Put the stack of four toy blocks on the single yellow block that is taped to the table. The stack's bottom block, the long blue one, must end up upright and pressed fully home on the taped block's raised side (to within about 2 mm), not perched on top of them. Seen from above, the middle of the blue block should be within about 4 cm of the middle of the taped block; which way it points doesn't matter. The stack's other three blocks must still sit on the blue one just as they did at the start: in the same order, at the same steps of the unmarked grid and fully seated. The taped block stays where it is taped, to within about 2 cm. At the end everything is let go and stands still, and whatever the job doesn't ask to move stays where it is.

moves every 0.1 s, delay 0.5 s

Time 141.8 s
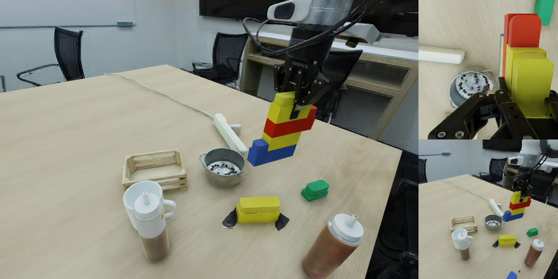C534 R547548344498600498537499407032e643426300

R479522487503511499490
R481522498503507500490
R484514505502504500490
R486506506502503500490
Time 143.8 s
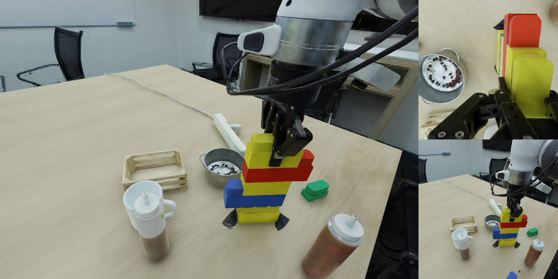C534 R534557320499600500509500400032e633429296

R503498499
R502498499
R502498499
R502499499
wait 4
R501502500501500500490
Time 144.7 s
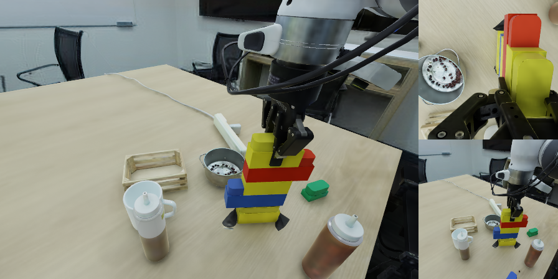C534 R534556320500600500509500400032e633429296

R500504500502501500490
R500505500
R499506500
R498507500
R497508501
R497510501
R496511502
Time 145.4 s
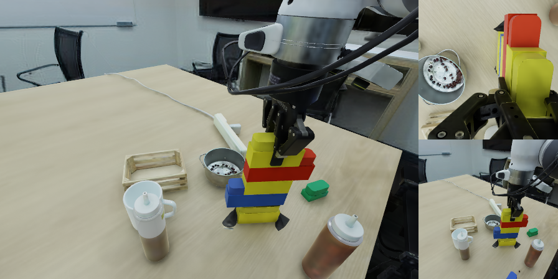C534 R534556320500600501509501400032e633429296

R495513502
R494515502
R493517502
R492519502
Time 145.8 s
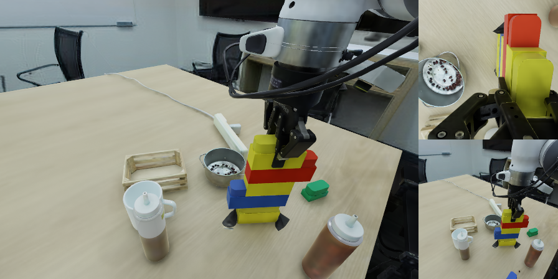C534 R535557320501600501509501400032e633429296

R493523502
R493526502
R494527502
R495528501
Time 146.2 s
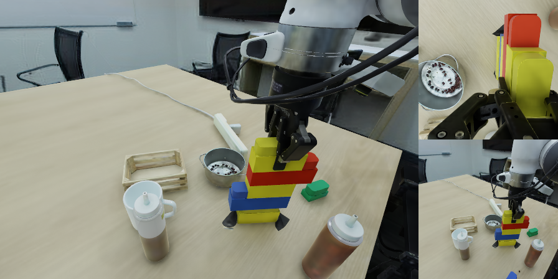C534 R536558319502600501509501400032e633429296

R494525501
R495522501
R494519501
R496517501
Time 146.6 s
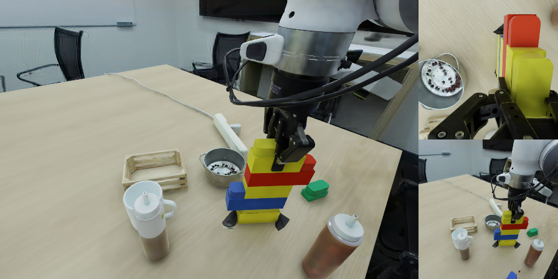C534 R535561320501600502509502400032e632429296

R496517501
R496517501
R496517501
R496517501
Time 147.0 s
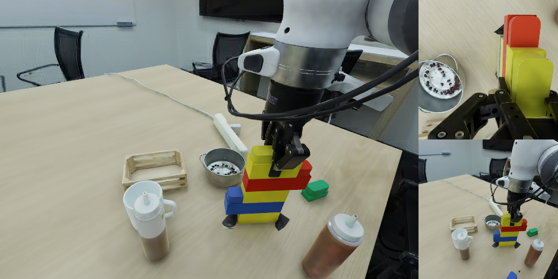C534 R535563320501600502509502400032e630430296

R496517501
R496517501
R496510501
R496503501
R496503501500501501518
R496503501500501500518
R496503501500501500518
R496503501500501501510
R496502501
R496502501
R496501501
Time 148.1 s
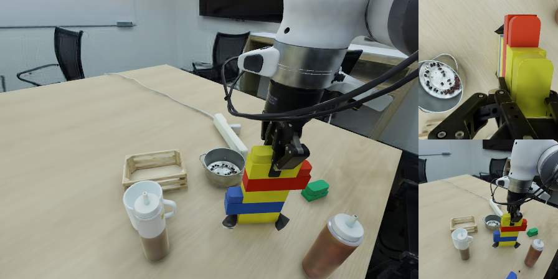C534 R535563320500600502509502400039e630430296

R496501500
R497501500
R497500500
hold
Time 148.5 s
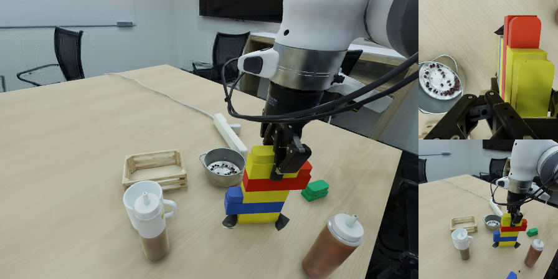C534 R535564320501600502509502400049e629431296

hold
R499487500500500500540
R499475500500500500540
R500455500500500499537
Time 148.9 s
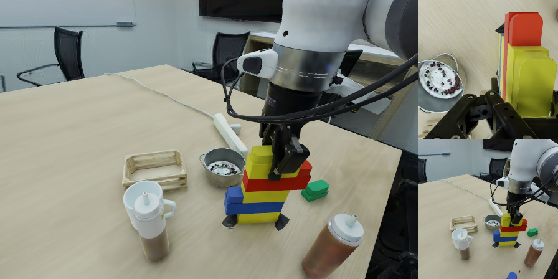C534 R534564320500600503508503400049e629431296

R504439499499500498527
R506436499500500498518
R508440499500499498509
R510460500
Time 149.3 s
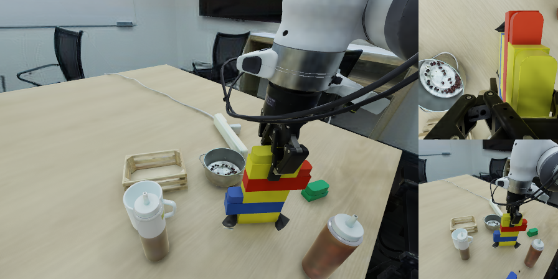C534 R533563320499600503508503400061e630430296

R511478500
R511491501501499497500
R510497501501499497500
R509498501501499497500
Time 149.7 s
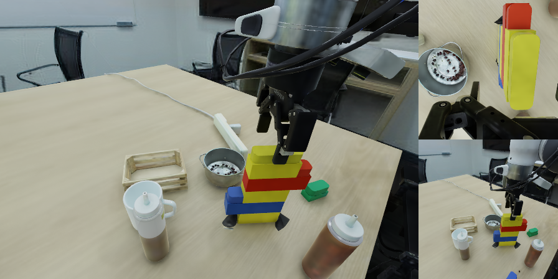C534 R531547320498600502508502400088e636428295

R509498501501499497500
R508498501
R505497501
R503496500
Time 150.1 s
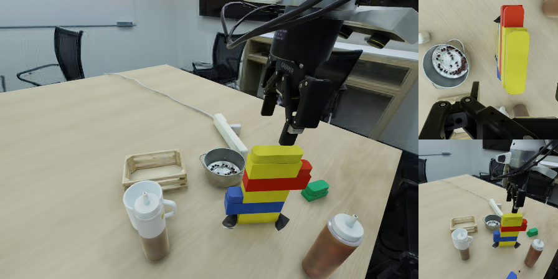C534 R532542320497600502508502400088e640426295

R502497500
R501498500
hold
hold
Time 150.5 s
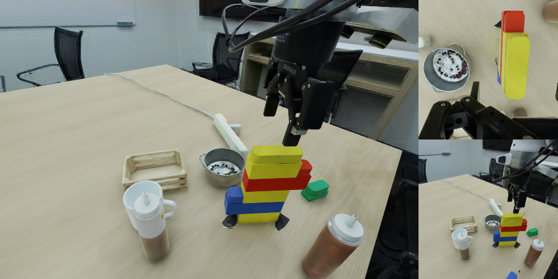C534 R533543320500600502509502400088e640426295

hold
hold
hold
hold
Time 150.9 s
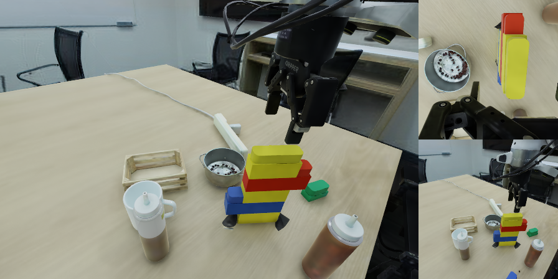C534 R534542320500600502509502400088e640426295

hold
hold
hold
hold
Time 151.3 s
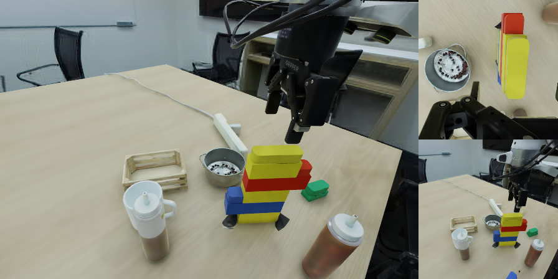C534 R534542320500600502509502400088e641426295

hold
hold
hold
hold
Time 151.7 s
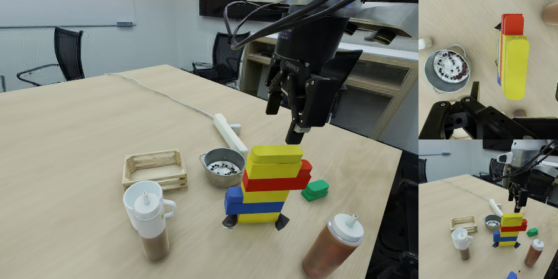C534 R534542320500600502509502400088e641426295

hold
hold
hold
hold
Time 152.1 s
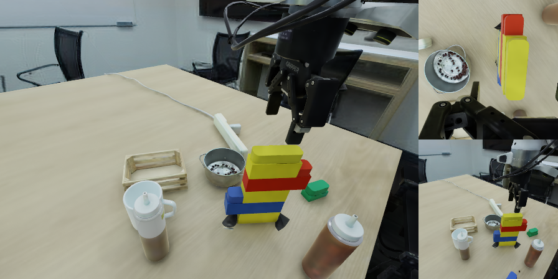C534 R534542320500600502509502400088e641426295

done
